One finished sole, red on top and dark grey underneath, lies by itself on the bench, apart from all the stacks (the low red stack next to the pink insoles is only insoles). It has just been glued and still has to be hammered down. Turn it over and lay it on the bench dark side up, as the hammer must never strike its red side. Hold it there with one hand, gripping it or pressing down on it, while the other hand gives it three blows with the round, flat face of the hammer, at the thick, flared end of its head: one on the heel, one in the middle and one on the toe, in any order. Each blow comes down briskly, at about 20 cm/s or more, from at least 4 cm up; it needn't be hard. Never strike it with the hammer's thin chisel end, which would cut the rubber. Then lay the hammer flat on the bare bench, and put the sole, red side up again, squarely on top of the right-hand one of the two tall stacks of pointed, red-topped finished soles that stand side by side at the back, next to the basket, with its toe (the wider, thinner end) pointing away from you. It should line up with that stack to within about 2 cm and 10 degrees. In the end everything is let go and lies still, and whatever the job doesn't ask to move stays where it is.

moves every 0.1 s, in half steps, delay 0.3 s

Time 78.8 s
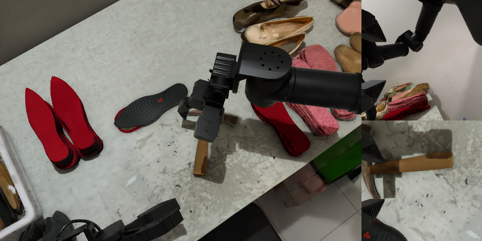C573 R511725319491599494403493523065e601648300 L499683257589492545491594533068e409651161

R509498501503492495500
R511500502504492493500
R512500503504490493500
R506498501502494497500
R501496505
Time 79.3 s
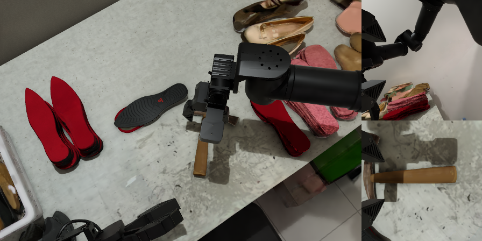C573 R515726319497600495401498516065e601647301 L499683257589492545491594533068e409651161

R500496504
R500496504
R499496502
R499496502
R499496502
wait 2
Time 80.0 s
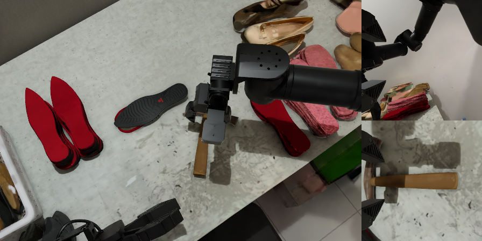C573 R516726319500600496401500513065e601647301 L499683257589492545491594533068e409651161

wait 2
R499506502
R500514504
R500526504
R501534503
R503540499
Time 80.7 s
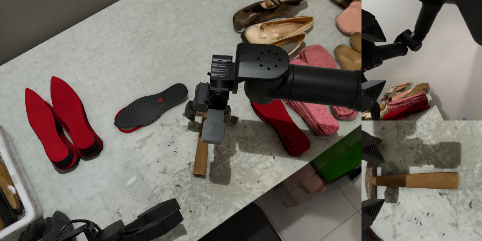C573 R516726319500600496401500513065e600647301 L499683257589492545491594533068e409651161

R502542497
R503538495
R503532495
R503522495
R503518495
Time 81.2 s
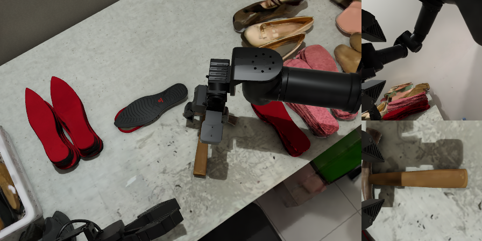C573 R515733321499600497401500513065e599649300 L499683257589492545491594533068e409651161

R502512497500498500460
R502508497498498499460
R503504495498498499460
R502504497498500499462
R502502497500500500473
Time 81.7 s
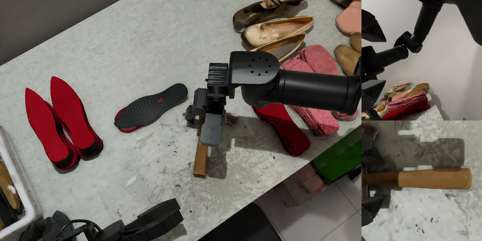C573 R515737321499600497401500512048e598650300 L499683257589492545491594533068e409651161

R499502497500500500478
R499502497500500500478
R499502497500500500478
R500494496499500502490 L501500503
R499484495498498503490 L501502503
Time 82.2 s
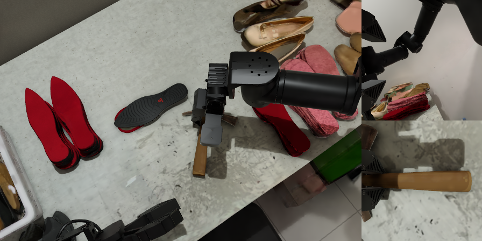C573 R516737320500600497401500512023e598650300 L499683257589492545491594533068e409651161

R499462495499498506490 L502504504497500498500
R498444499501498510490 L503504502
R493434496500494516490 L503506502495502497500
R490434494499492522490 L505506503495502497500
R488442489497492529490 L504506505496500495500
R489452482496490530490 L505508503496500495500
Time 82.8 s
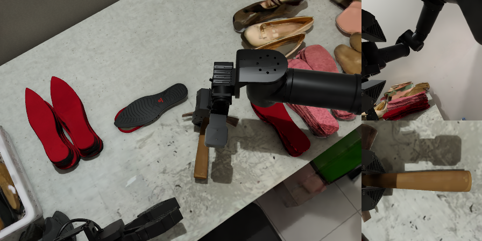C573 R515729317493600494401494508023e603647299 L499684258589493545492595531068e410652162

R492464474494488534490 L506508501493500496500
R487466474493486535490 L506508501493502496500
R489466475493486535490 L505508503493502496500
R487466474493488535490 L504506505495500497500
R491468476493488535490 L503508502495500497500
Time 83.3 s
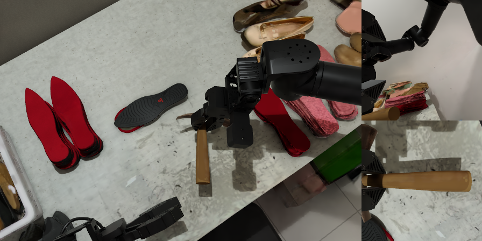C573 R511718311465593487406465499023e614642297 L500686259589492545495596527068e410654163

R491470476493488535490 L503508502495502497500
R491470476494488534490 L505508503495502497500
R489468475496488535490 L506506506495502497500
R490466473495488536490 L506506506496502495500
R494464471495488536490 L505506507496504495500
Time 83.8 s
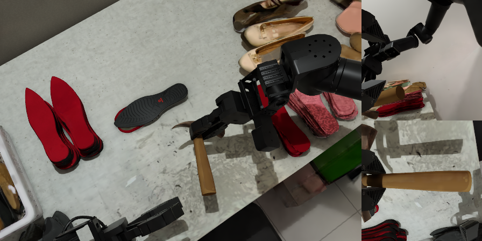C573 R507711303442578476422438492023e620640294 L500687259589492545497597523068e411656165

R496464470498490536490 L505506507495506497500
R496462467499490537490 L504504509497506498500
R496460463498488538490e514510485 L505506512497506498500
R497458461498488538490e512514484 L506506510498506496500
R495462465498492536490 L506504510498506496500
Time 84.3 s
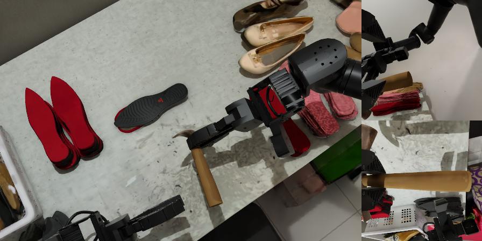C573 R505702294421551466450414487023e623641291 L501689261591492542500598519068e412659169

R494466466498492531490 L504506509
R496472475499494525490 L503504506498504499500
R494474483500494521490 L504504505
R495478485500496516490 L504502505498504499500
R495480488499496513490 L503502502
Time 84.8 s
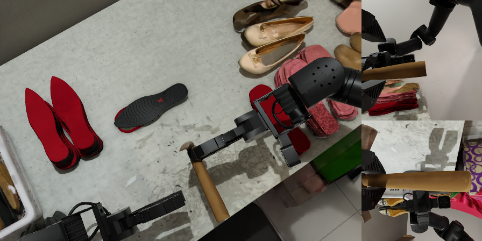C573 R504695286413528458476404485023e625643289 L502690263592491538502598517068e413661174

R497482489500496512490 L503502502
R494482490500498512490 L503502502499502497500
R493482492500498512490 L505502503
R494482490499496513490 L503502502498502499500
R496486495499498509490 L504502500
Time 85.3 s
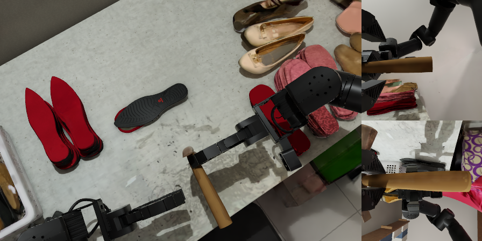C573 R504691282412517455489402484023e625644288 L502690264593491536504599516068e413662177

R496492500
R496492502
R496492502
R498492503
R498492503
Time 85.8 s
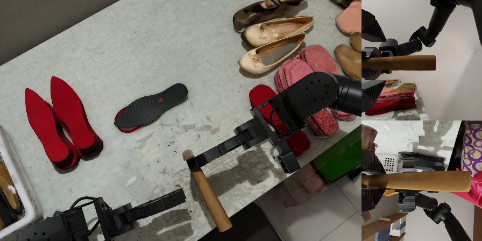C573 R504690280412512453495401485023e624645288 L502691265593491536504599515068e414662178

R499492502
R499494502
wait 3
L506498501
L513498505
L529496510
L541494512501498498500
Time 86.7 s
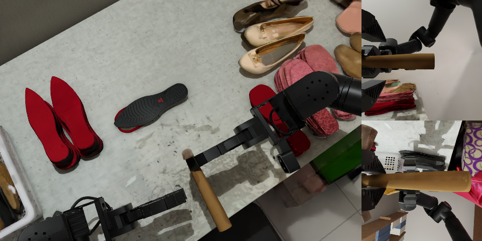C573 R503689280412511453495401485023e625645288 L503691265593491536504599515068e414663178

L546492513
L545496510501498498500
L534496508
L526498503
L511498502499498497460
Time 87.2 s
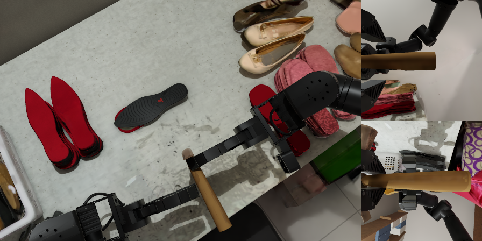C573 R503689280412511454495401485023e625645288 L510690268593490537504599516068e416666180

L505498499499500497460
L501500498500500500460
L500500500500500500460
L500500500500500500470
L500500500500500500470
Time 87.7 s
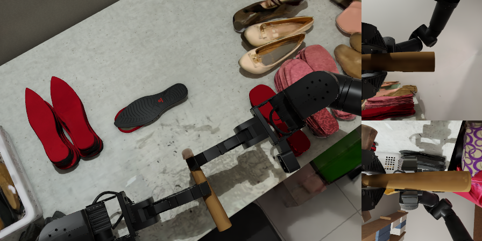C573 R503689280412511454495401485023e625645288 L515690269592489537505599516035e418668181

L500500500500500500470
R500502500500500500532
R500502500500500500532
R502502501500500500529
R503504499500500500512 L500496500
R511504502 L496496500
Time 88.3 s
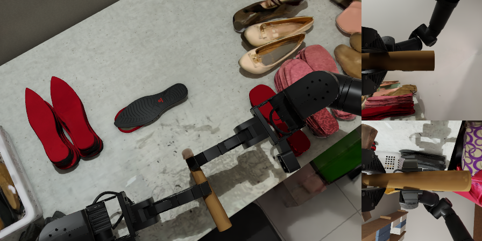C573 R503688281412511454496401485041e625645288 L515690269592490537504599515030e418668181

R518504506 L492496498
R528506516499502497533 L485498498502498501490
R534506525497504494533 L480500502
R529516533493510489526 L479502513502492501490
R519520539488514484510 L478504522501488503490
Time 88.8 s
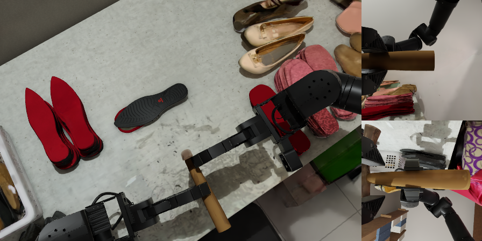C573 R505688282412510454496401485056e625644287 L514690268592490537505599515031e417667181

R507532539485518478500 L477504531501484505490
R499536541482522476500 L482502536501484505490
R495536541480524475500 L481502540501482505490
R495540541480522475500 L481504540503482506490
R496540539480522475500 L482504538503484506490
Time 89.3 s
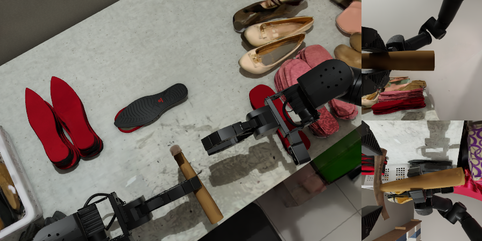C573 R509692291409518463482402495086e628641287 L508692273589493545500599516031e416666178

R494538543482522476500 L482504538500484507490
R493534540482522476500 L483502541500482507490e512514491
R493536540483524474500 L483500541503482506490e513518489
R494534538482522476500 L484500539504482505490
R493532535480520475500 L482502538503484506490
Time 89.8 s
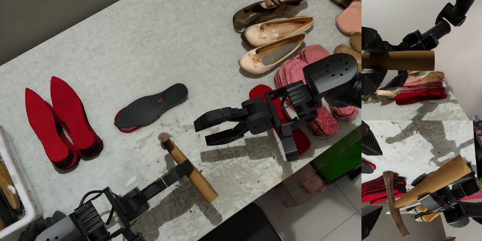C573 R507701302409534478462409518086e628641287 L503694283581499558490598516031e417667177

R490530541479520476500 L483502537503486506490
R489526540477518480500 L481502537505486507490
R489528542474516478500 L479502536507488508490
R489526547474516478500 L477502535507490511490
R488522549474516480500 L473504535507490511490
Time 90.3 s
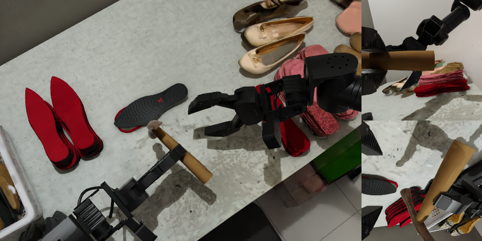C573 R505710313415552487448426542086e627642287 L498696293572502570482597516031e419670176

R488524549473516479500 L472502537507490511490
R488524549473516479500e460532514 L472502537507490511490
R487522550473514479500e455532513 L472502537507490511490
R487520550472516481500 L471502538507488511490
R486520552474516480500 L471502538507488511490
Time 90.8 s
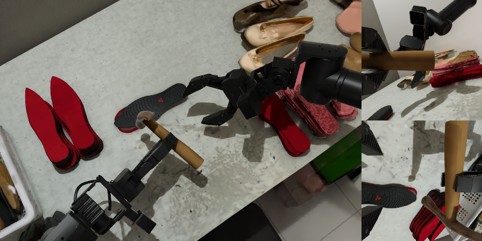C573 R504718326427566483443454568086e618647291 L492699301565505576470593519031e420671177

R486518548476514481500 L475500534507490511490
R486516540480512483500 L477500531506492510490
R490514533482510487500 L480498526505494507490
R492510525487508490500 L482496522506494506490
R494510522489508491500 L487496518504494505490e510510503
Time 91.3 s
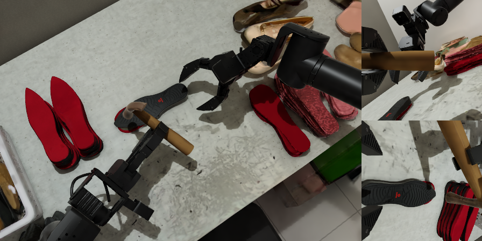C573 R502723336436573476446479581086e607652295 L486701308558508581460589520031e421672179

R494508515491506492500 L491496516504496505490
R495506513492504493500 L491498511
R496506511493504496500 L491498511503498502490
R495508513493504496500 L492496514503496502490
R496508511492504493500 L492494514503496502490
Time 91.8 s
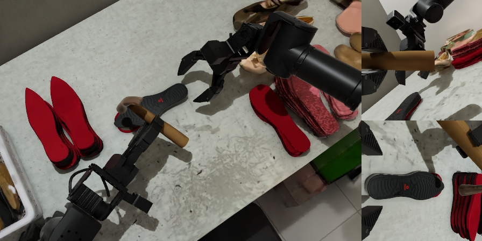C573 R501725342441576472450493586086e598653298 L483702312554508584455587521031e423673180

R495504509496502495500 L491496511
R497502505 L493494508
R500504500 L497492505
L500492504
L500492504
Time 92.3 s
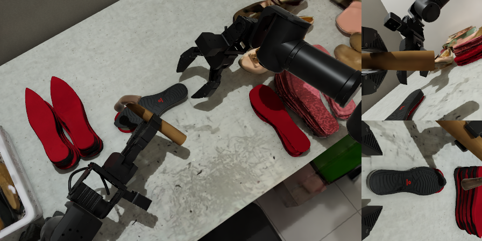C573 R500726345443576470453500588086e593653300 L482703314553508585454586521031e423674181

L500490504
L498492503
L498494503
hold
hold
hold
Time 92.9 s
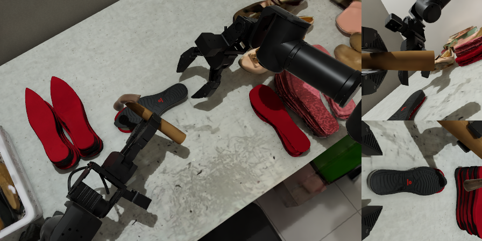C573 R500727345443577470452500588086e592654300 L482702314553508585454586521031e423674181

hold
R497508498 L497504501501500503490
R492516498 L497506501
R486526492 L497510501502498501490
R484532491 L498514499
R487528490498502499500 L500516496
R491522492 L500516496
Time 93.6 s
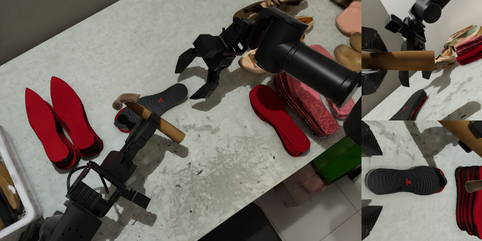C573 R499728344443577470452499588086e591654299 L481702315552507585452585522031e423674181

R491518495 L502512497
R494518494 L502512497
R494516494 L504512498
R496514495 L502512497
R493514496 L502512497
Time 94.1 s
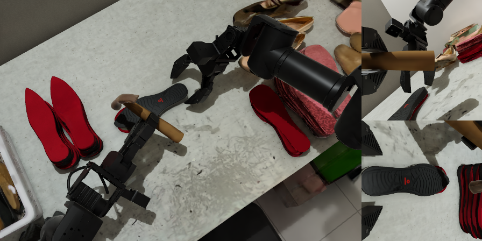C573 R495733343443577470453500588086e587657299 L480703315552507585452585522031e424674181

R493514496 L502512497
R498510496 L505510496
R501506498500500500460 L505508496
R503504499500500500460 L505506496
R503504499500500500460 L505506496
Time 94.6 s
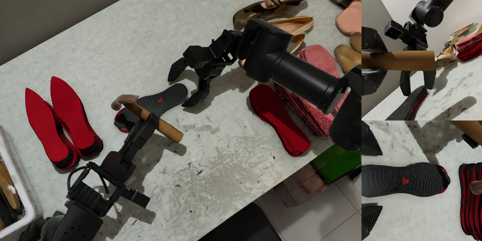C573 R493736342443577470453500588086e585658298 L480704315552507585452585522031e424675181

R503502499500500500460 L505506496
R503502499498500499460 L502504497
R503504499498502499460
R503502499498502499460
R503502499500500500460
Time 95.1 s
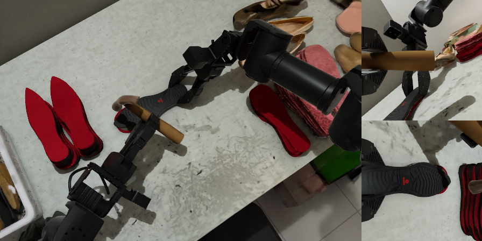C573 R493736342443576470453499588047e585658298 L481705315552507585452585522031e424675181

hold
hold
hold
hold
hold
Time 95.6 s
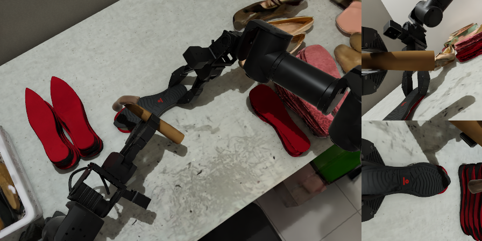C573 R493736342443576470453499588047e585658298 L481705315552507585452585522031e425675182

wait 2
L502502501
hold
L500530500492498486490
L500560500485498470490
L500582500479498465490
L497582501479498465490
L516522509494504490490
L533464515507510516490
L548436516515516522490
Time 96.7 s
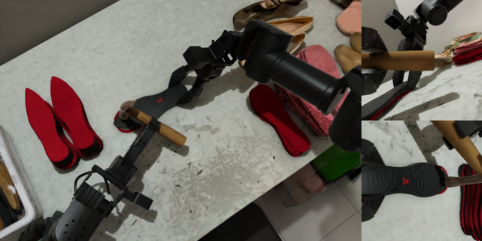C573 R493736342443576470453500588047e585658298 L481718315553505585474596511031e428677184

L549432519517518522490
L545452519514516524490
L549454519516516523490
L531500511501508498490
L513546505484502477490
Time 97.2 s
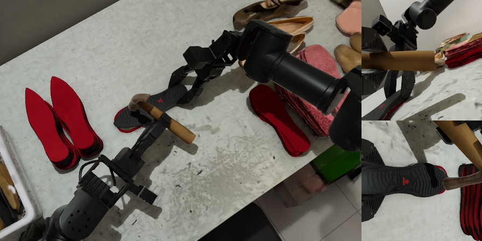C573 R493736342443576470453500588047e585658298 L489710318560507580461590521031e428677189

L497584501473498471490
L497582501474498469490
L518520508493506489490
L538464518509514512490
L553438519517518522490
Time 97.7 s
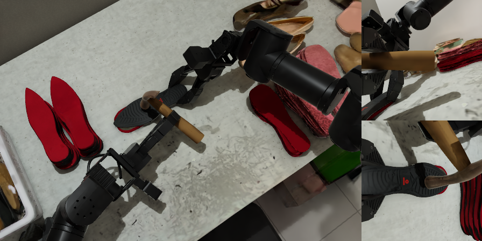C573 R493736342443576470453500588047e585658298 L495715319565506576472595517031e431678196

L556430523521518519490e506488538
L552448521518518520490e511488541
L550454525518518520490
L528498519501510498490
L512546507480502479490
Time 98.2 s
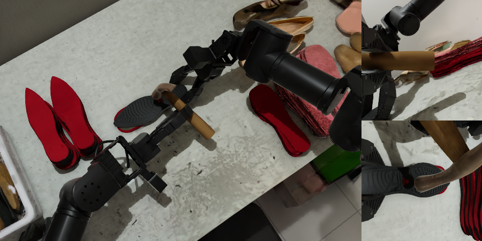C573 R493736342443576470453500588047e585658298 L506708323574508567464589529031e434676204

L495586501467496476490
L497572501472498477490
L501546503482498483490
L492498502501498503490
L489470496515498518490
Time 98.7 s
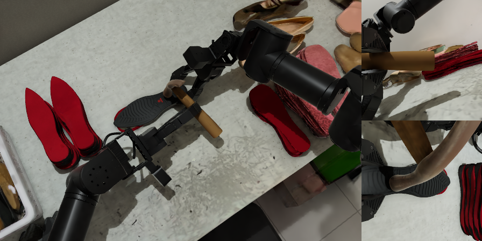C573 R493736342443576470453500588047e585658298 L510716325577506563477595519031e438676211

L487454495521498519490
L497450498519498516490
L498470499509498508490
L497488501
hold
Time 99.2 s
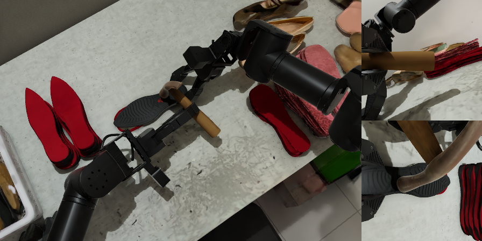C573 R493736342443576470453500588047e585658298 L508712324576507565469591526031e437676209

hold
L498498503
L498498503
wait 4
L498500492
L494500483
L489502463497500501490
L484502452
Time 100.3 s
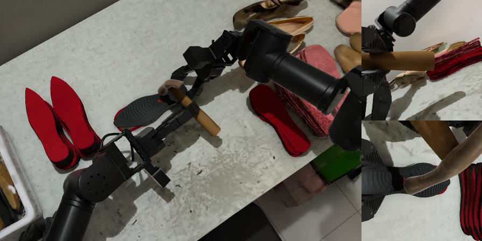C573 R493736342443576470453500588047e585658298 L508709324575507566467590528031e435676207

L481502438497500501490
L480502431495500501490
L481502429
L483500430497502501490
L480502431496500500490
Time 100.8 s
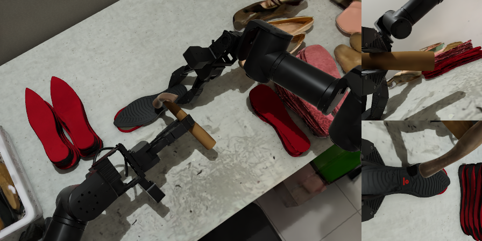C573 R493736342443576470453500588047e585658298 L503710312574510566466591525031e429676195

L476500430494500499490
L472502433491500495490
L468500435488502493490
L463502437485502489490
L458500441483502485490
